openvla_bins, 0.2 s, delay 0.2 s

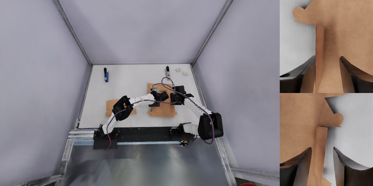R 299 91 981, -4 8 100, 100 -2 4, 38. L 118 102 983, -2 4 100, 100 -3 2, 39. Camera 951, 0 -49 -87

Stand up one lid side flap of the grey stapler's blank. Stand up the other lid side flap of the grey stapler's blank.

129 111 133 130 117 135 140 127 110 133 136 139 122 139
